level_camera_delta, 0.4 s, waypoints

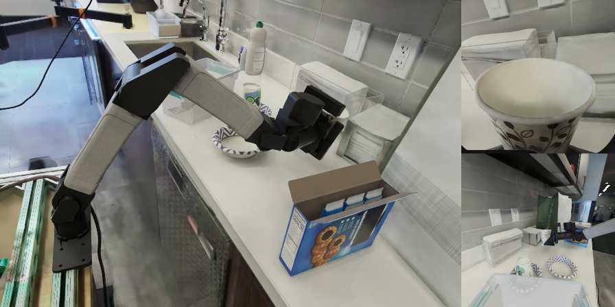R 257 399 676, 64 21 74, 72 19 -67, 64. Camera 463, 5 56 83, 100 -9 0

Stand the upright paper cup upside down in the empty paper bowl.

R463473477516535563498
